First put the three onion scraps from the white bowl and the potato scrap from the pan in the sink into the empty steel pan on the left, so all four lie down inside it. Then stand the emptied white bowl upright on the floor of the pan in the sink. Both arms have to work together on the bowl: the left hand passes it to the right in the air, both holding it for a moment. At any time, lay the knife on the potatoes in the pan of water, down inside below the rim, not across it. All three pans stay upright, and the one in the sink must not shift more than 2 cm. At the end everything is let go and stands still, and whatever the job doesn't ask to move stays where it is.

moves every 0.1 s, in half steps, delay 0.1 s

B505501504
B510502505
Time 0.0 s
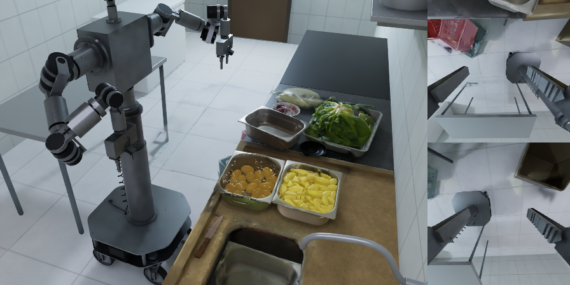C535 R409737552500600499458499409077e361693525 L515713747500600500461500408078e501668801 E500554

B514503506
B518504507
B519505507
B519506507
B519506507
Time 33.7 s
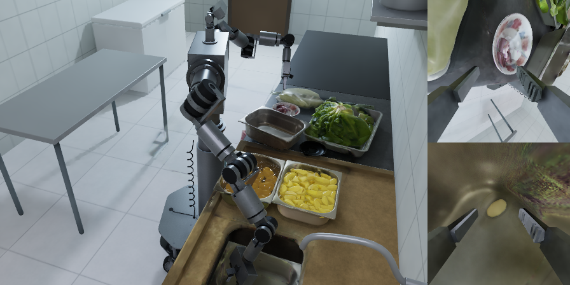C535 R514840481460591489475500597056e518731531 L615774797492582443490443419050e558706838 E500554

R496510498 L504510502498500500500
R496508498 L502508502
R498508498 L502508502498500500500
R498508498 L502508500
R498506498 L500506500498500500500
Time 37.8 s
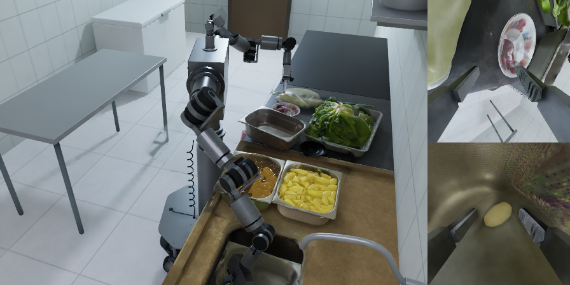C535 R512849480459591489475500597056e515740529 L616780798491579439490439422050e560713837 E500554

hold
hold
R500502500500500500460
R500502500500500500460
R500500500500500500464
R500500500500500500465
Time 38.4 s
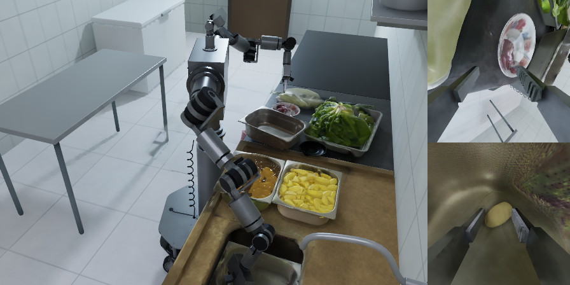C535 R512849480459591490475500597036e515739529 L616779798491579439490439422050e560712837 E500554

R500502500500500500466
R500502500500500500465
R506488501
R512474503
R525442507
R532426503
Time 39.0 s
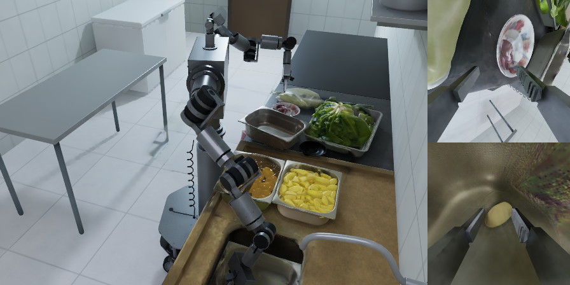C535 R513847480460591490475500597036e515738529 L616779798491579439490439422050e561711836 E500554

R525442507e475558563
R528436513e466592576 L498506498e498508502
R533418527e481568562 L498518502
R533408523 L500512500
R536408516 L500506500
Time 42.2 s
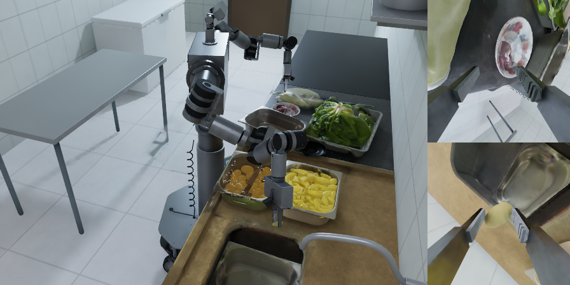C535 R558751484503591459474540588036e542729557 L617778798492579439489438422050e562707834 E500554

R648474566479478476490e488524539
R655482598485474473490e487524544
R657492632491470473490e485524548
R651502667499468474490e483524550
R636514699507466475490e481522550
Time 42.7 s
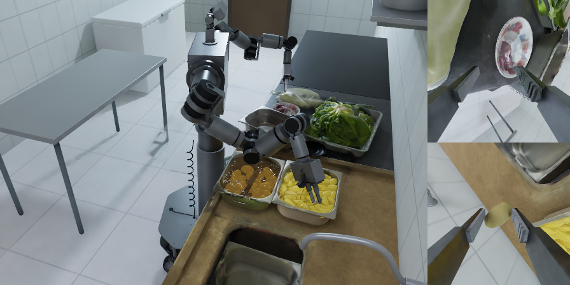C535 R598746509534580450470559574036e538735568 L617778798492579439489438422050e562707834 E500554

R615524725514464476490e478522555
R589532750520462480490e476520557
R559538765529462485490e476518557
R528542775533464492490e476514555
R496540776534466498490e476510555
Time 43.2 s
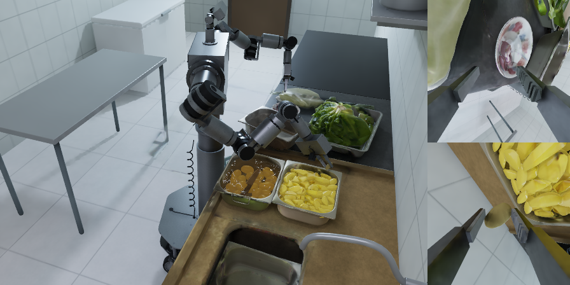C535 R622752566559577476459555573035e533740581 L617778798492579439489438422050e562707834 E500554

R467536769536468502490e474510555
R441532756537472506490e471508551
R421528736535474510490e473506549
R408520713532476513490e473504545
R403514685530480515490e476502541
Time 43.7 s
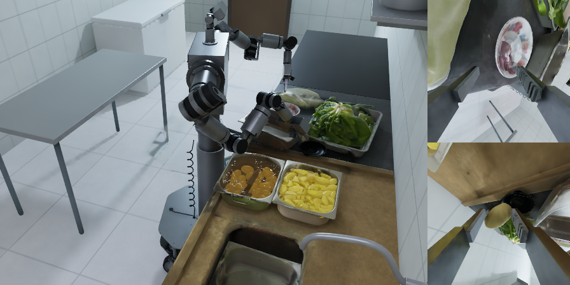C535 R610762640557579522437525573035e526743596 L617778798492579439489438422050e562707834 E500554

R404508657526482515490e478500535
R411504628520484514490e481500530
R426502598515488510490e484498524
R445500568511492509490e482500522
R468500538507494505490e484500522
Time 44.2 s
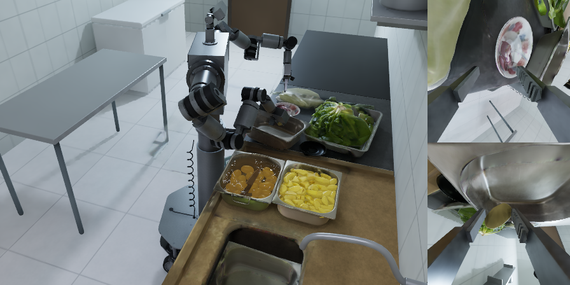C535 R589763674543579544426504567035e523743602 L617778798492579439489438422050e562707834 E500554

R489498513e482502520
Re484502520
Re484502520
Re484502518
Re484502520
R505508506
R509518511
R511522513e526490479
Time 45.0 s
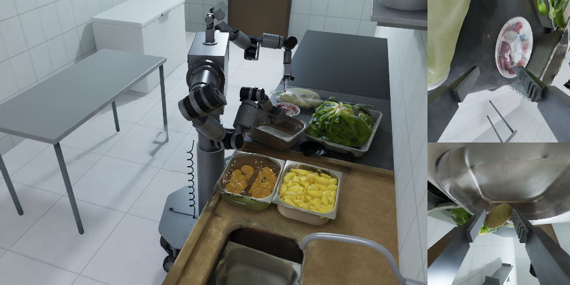C535 R585765680540578547424500565035e523742602 L617778798492579439489438422050e562707834 E500554

R511522513e533486474
R515522508
R511520513
R509518511e525486485
R509518511e532482480
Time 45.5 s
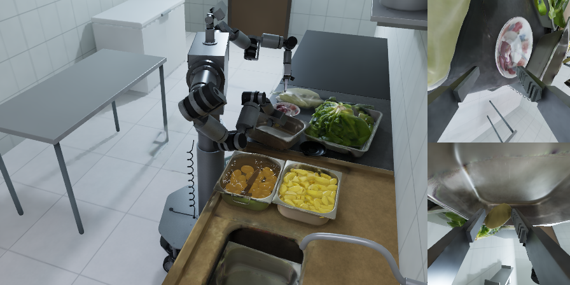C535 R587771683540579547424499565035e527741600 L617778797492579439489438422050e562707834 E500554

R513520509
R511520513
R511522513e522484496
R511520513e527480491
R513520511
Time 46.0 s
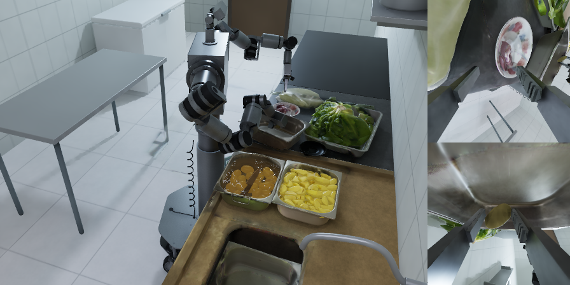C535 R590776687540578548424499565035e532737597 L617778797492579439489438422050e562707834 E500554

R509518511
R509518511
R511520513e522478500
R512520515e526474499
R513520511
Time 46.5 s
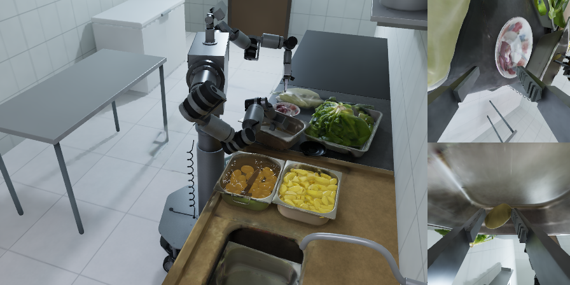C535 R593782690540578548424499565035e535734598 L617778797492579439489438422050e562707834 E500554

R511520513
R512520515
R509516513e515482508
R507516511e517478506
R511520511
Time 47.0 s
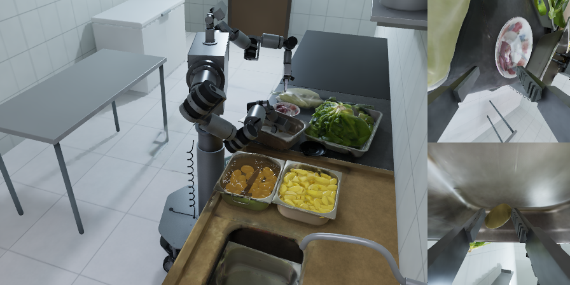C535 R596788694540579547424499565035e537731601 L617778797492579439489438422050e562707834 E500554

R511522513
R510520515
R510520515e508480521
R510520515e512474521
R511516511
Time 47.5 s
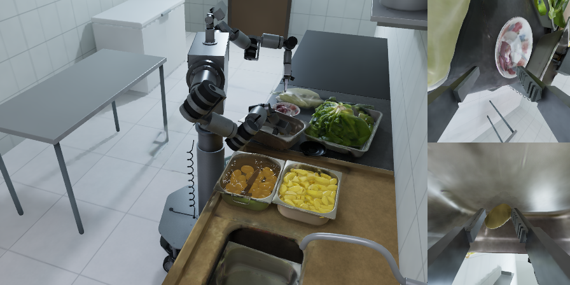C535 R598794697540579547424499565035e539727605 L617778797492579439489438422050e562707834 E500554

R509512511
R509512509
R506506503498500500514
R502500500498500500514
R502498500500500498509e498504498
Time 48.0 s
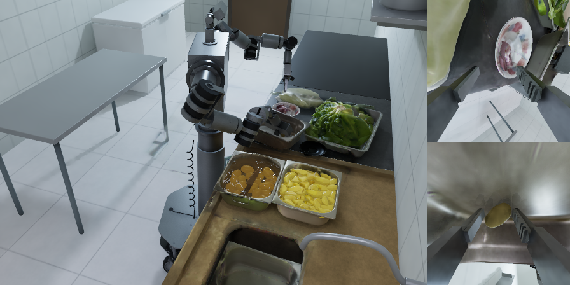C535 R600797698539579546424500565044e543720609 L617778797492579439489438422050e562707834 E500554

Re494510499
hold
hold
R495488492
R489478487
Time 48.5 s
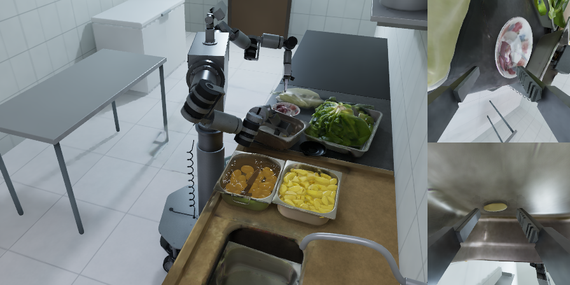C535 R600796699540579547424499565049e543720607 L617778797492579439489438422050e562707834 E500554

R476450466500500500491
R465422454500500500491
R470414443e515506420
R470414443e505514431
R476428450505510510500
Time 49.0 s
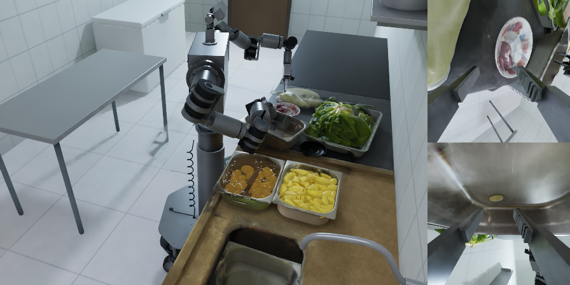C535 R592779689539579547424499565041e549719592 L617778797492579439489438422050e562707834 E500554

R483440458512520519500
R487444459515524523500e492514467
R489444459515524523500e489520473
R490446461515524525500
R492446461515524525500
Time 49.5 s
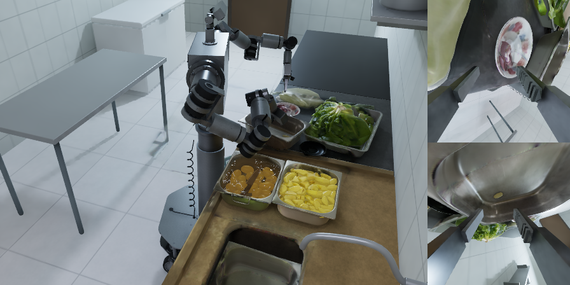C535 R587765679535580549436482575041e548721582 L617778797492579439489438422050e562707834 E500554

R491444459515524525500
R493444458515524525500e490514483
R494444460515524523500e489518489
R490446463517524524500
R492446461517524524500
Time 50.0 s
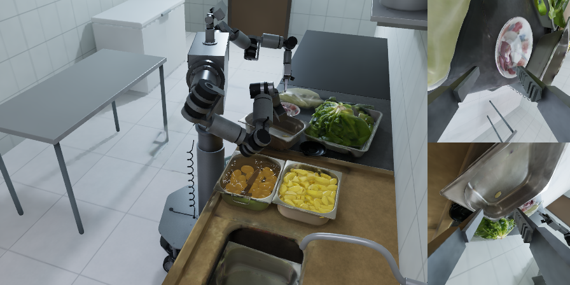C535 R584749668526580554464456582041e548722576 L617778797492579439489438422050e562707834 E500554

R491446459515526525500
R491444459515524523500e498506496
R491444459515524523500e496508500
R490446461515524525500
R492446461515524525500
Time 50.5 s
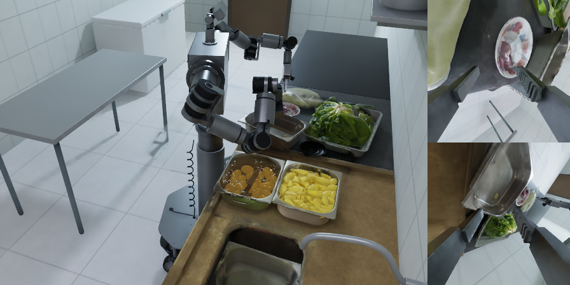C535 R580735657520578560495440580041e548723572 L617778797492579439489438422050e562707834 E500554

R494444460515524525500
R493444458515524523500
R497468474509514513500e500502500
R501492492e497508508
hold
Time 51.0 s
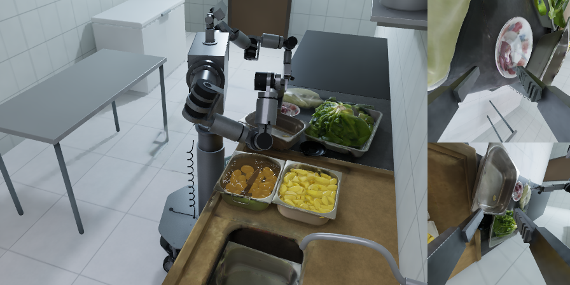C535 R578723649517574565519433572041e549720570 L617778797492579439489438422050e562707834 E500554

R504500498
R504500498
R504500498
hold
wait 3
L499510494498500500478
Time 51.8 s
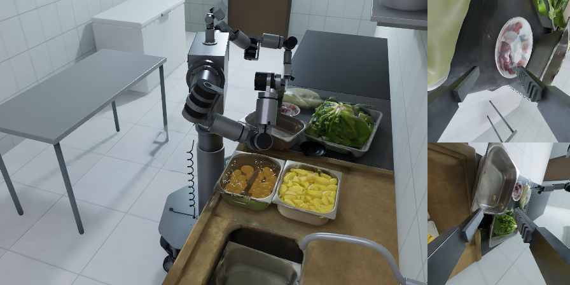C535 R578723649517574565519433571041e549721570 L617778797492579439489438422050e562708834 E500554

L499522488498498500478
L498524484500498500493
L498524486
L498524486
L498524484
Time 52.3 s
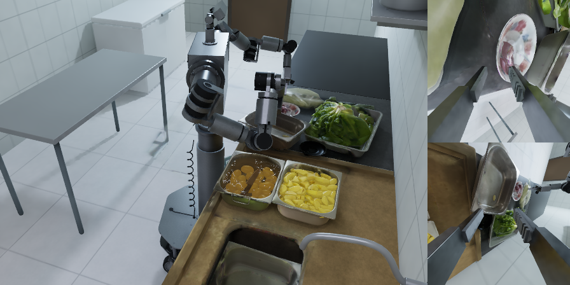C535 R578723649518574565519433571041e549721570 L617783794493578438490438422029e561710833 E500554

L498524486
L499518490
L499518488
L498520484
L496522482
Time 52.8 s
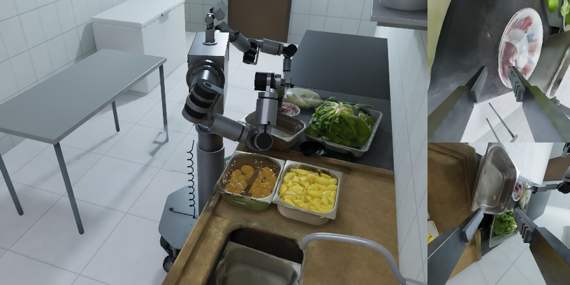C535 R578723649518574565519433571041e549721570 L617789791493578438490438422028e562713831 E500554

L496522482
L498522482
L498522484
L498522484
L498516486
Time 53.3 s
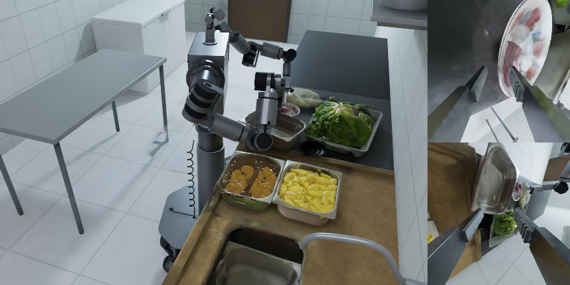C535 R578723649518574565519433571041e549721570 L616795787493578438490438422028e562716828 E500554

L497514490
L497514490
L499508492498500500471
L500502496498500500471
L500500500500500500492
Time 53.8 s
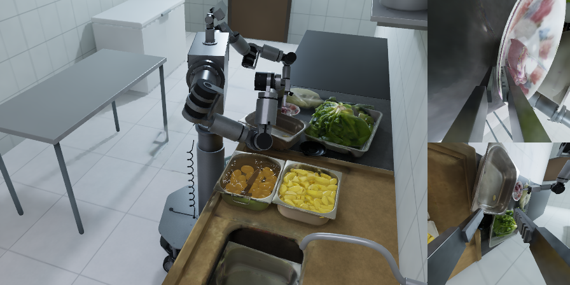C535 R578723649518574565519433571041e549721570 L616798784492578438490437423007e562718827 E500554

L500500502500500500495
L500500500500500500495
L500500500500500500495
L500486502
L502472502
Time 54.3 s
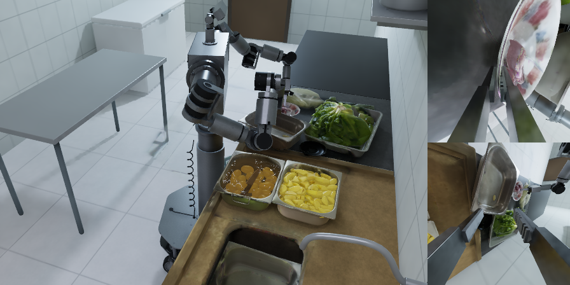C535 R578723649518574565519433571041e549721570 L616797784493578437491437423005e562718827 E500554

L502446504
L503424506496500500500
L503420506492502501500
L504418504492500501497
L501418492
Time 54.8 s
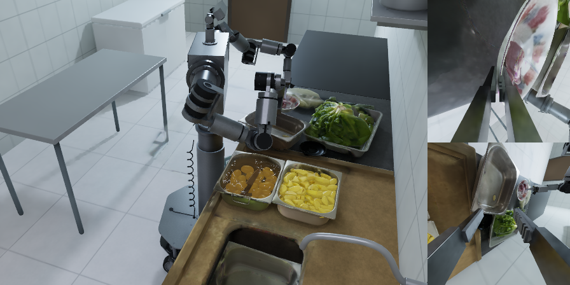C535 R578723649518574565520433571041e549721570 L615783785491576436491435425004e560713832 E500554

L494420483494500499497
L488428467495504494497
L485434455499506492497
L480444448499506492497
L478450442499506494497
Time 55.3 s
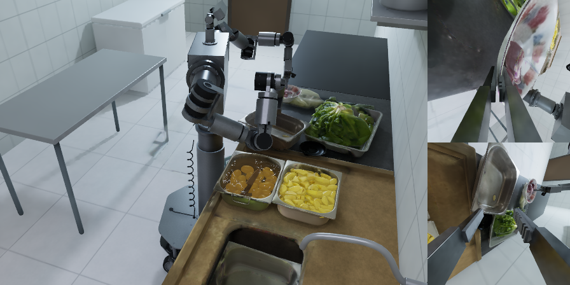C535 R578723649518574565519433571041e549721570 L614762777492574433486433427004e557708838 E500554

L477452440499506494497
L477452440499504492497
L477452438499504492497
L477452438499506492497
L488472465499504494497
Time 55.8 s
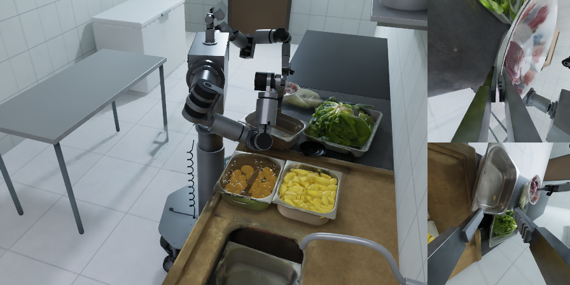C535 R578723649518574565519433571041e549721570 L608752762493574433481434428003e557707840 E500554

L497492492e500508496
Le498510496
hold
hold
hold
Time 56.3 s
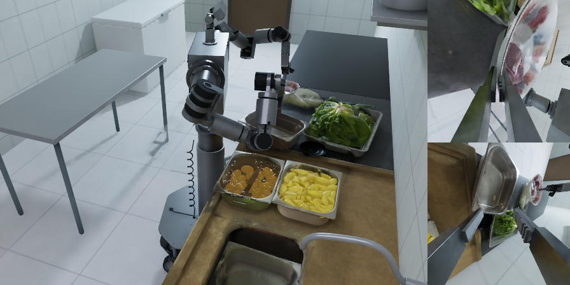C535 R578723649518574565520433571041e549721570 L606748758495574433477434428004e557708839 E500554

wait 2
L499502488498502498497
L497504476498504496497
L495504472499506494497
L495504472499506494497
L495506472500506496497
L495506472500506496497
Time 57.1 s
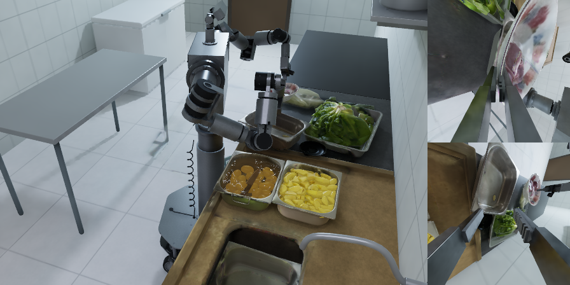C535 R578723649518574565520433571041e549721570 L605749752495574433472434430004e559710836 E500554

L495504472499506494497
L495504474497506494497
L495504474497504494497
L497504472499504494497
L495506472499506494497
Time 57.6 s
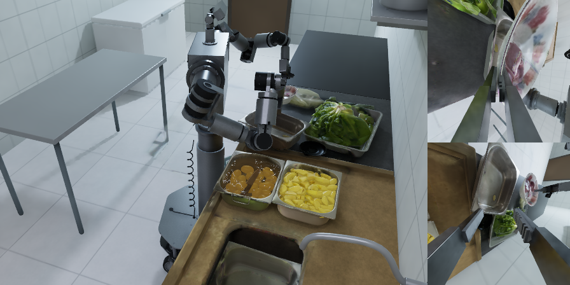C535 R578723649518574565519433571041e549721570 L604750745495573432465435432004e560712833 E500554

L495504472500506496497
L495504472500506496497
L497504472499506494497
L497504472497506494497
L495504472497506494497
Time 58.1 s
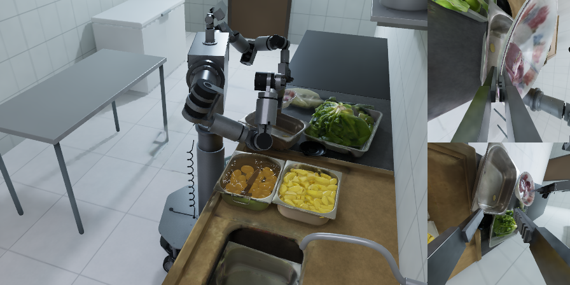C535 R578723649518574565519433571041e549721570 L602752738494573432459436435004e562715829 E500554

L495504472499504494497
L495504472500504496497
L495504472500506496497
L495504472499506494497
L495504472497506494497
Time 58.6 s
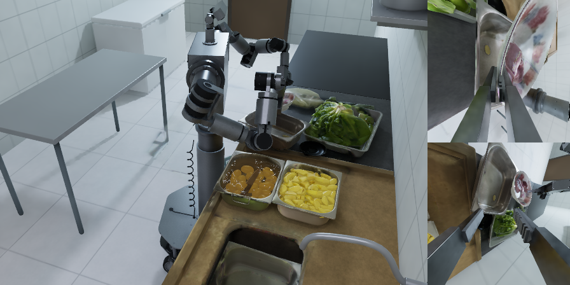C535 R578723649518574565519433571041e549721570 L601754730494573432453438438004e563718825 E500554

L495506472497506494497
L495506472499506494497
L495504474500506496497e509498487
L497506474499506494497
L499508474499506492497
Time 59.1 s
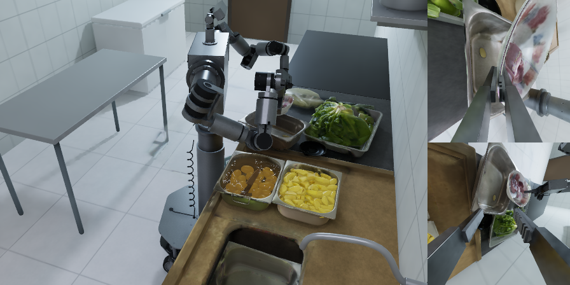C535 R578723649518574565519433571041e549721570 L600755723494572431446440441003e565719821 E500554

L499508472497508494497
L499508472497508494497
L497510474499506492497
L497510474499506492497
L497508476497506494497
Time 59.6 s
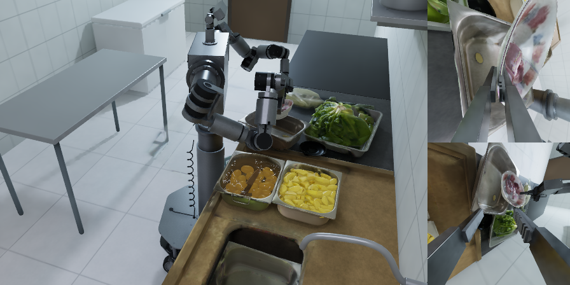C535 R578723649518574565519433571041e549721570 L600758716494572431438443446004e566721817 E500554

L504512481497510490497
L506520485496516486497
L508522485496518484497
L505514491497510490497
L505514493497508490497
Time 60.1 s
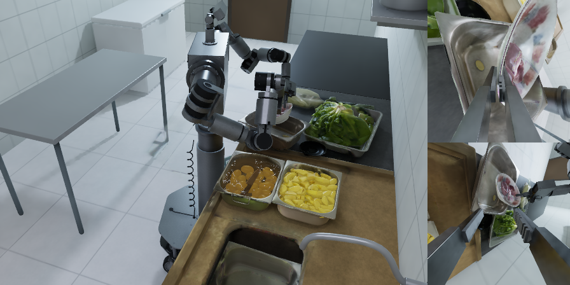C535 R578723649518574565519433571041e549721570 L601762712494571430426449455004e567724813 E500554

L509520491498512486497
L509524491498514486497
L507518493497512488497
L505518491494514487497
L507522489494518481497
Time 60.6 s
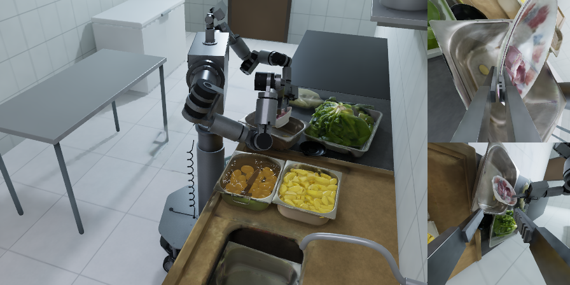C535 R578723649518574565520433571041e549721570 L603766711494570429417457464004e566725812 E500554

L505518491494514485497
L503516492492516483497
L505520489491522477497
L503514494494512487497
L501510492494512487497
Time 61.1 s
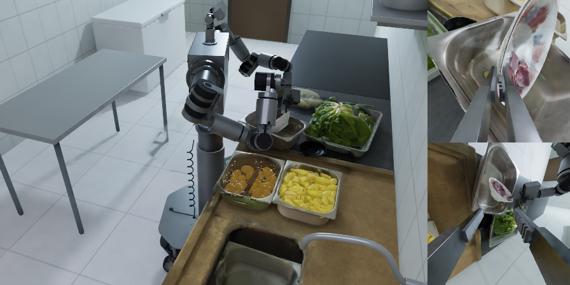C535 R578723649518574565520433571041e549721570 L604772708494566425405473484004e565729810 E500554

L503512490491520477497
L501504490491520477497
L499496492492518479497
L499490490492518479497
L501486490491518477497
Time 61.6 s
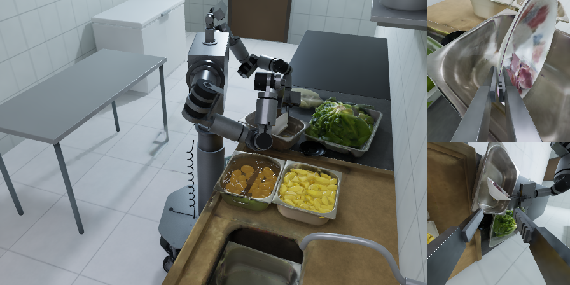C535 R578723649518574565520433571041e549721570 L604774706493562422400492503004e563731809 E500554

L499484490491518477497
L499482490493516477497
L499480490493516477497
L499480490491518477497
L499482488491516477497
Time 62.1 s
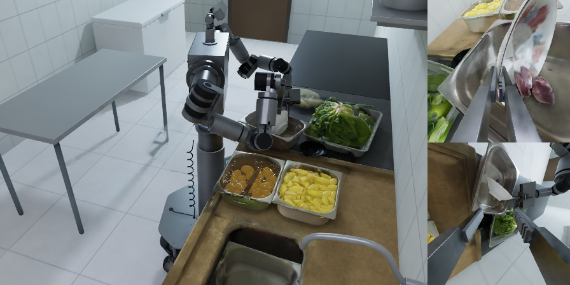C535 R578723649518574565520433571041e549721570 L604770703493558419402513518004e563731808 E500554

L499482488491516475497
L499482488491516475497
L499482488493516477497
L500484486493516475497
L502484486493516475497
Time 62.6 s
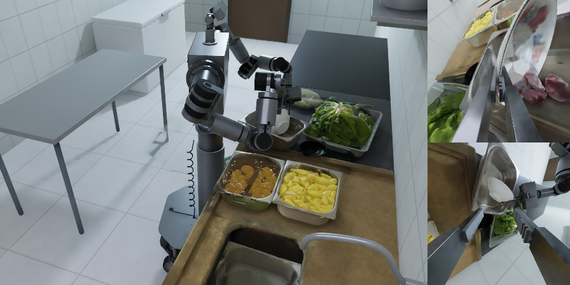C535 R578723649518574565520433571041e549721570 L604765700492553415414540532004e563732807 E500554

L502486486495516474497
L501486488495514474497
L501488488495514474497
L501488488495516474497
L501488488493516475497
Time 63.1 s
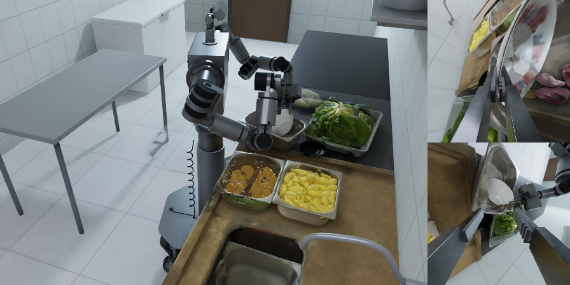C535 R578723649518574565520433571041e549721570 L604762696492550414432561541004e564732805 E500554

L499486490493514475497
L499488490493514475497
L499490490493514473497
L497490490493514475497
L497490492495514474497
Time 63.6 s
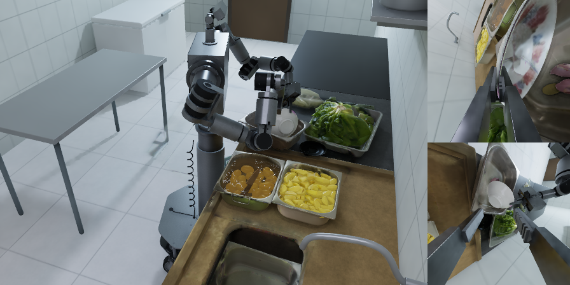C535 R578723649518574565520433571041e549721570 L604758694492546412457578545004e564732803 E500554

L497492494495512474497
L497492494493512473497
L500494496494508485497
hold
hold
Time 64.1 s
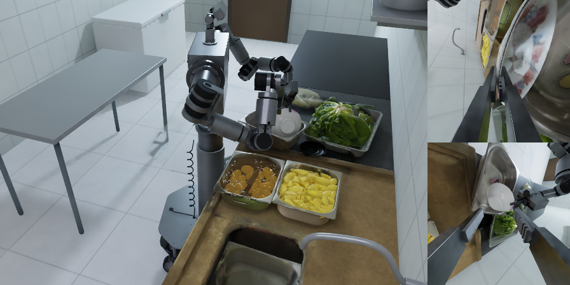C535 R578723649518574565520433571041e549721570 L604757692492544410477587544004e563733803 E500554

hold
hold
L496496500504492514497
L494492501507484529497
L494490503507484531497
L494488503507484529497
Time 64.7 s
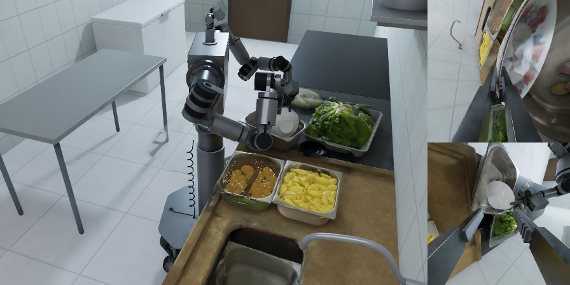C535 R578723649518574565520433571041e549721570 L603756692493545411464582544004e563733803 E500554

L494488503507482531497
L492490501507482531497
L492490501507484531497
L494490503507484531497
L494490503507482531497
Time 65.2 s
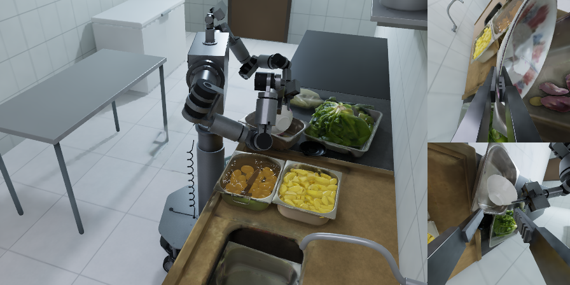C535 R578723649518574565520433571041e549721570 L600754692492549413434563541004e565731804 E500554

L494490503507482531497
L494488503507482529497
L494488501507482529497
L492490501507480529497
L492490503509480529497
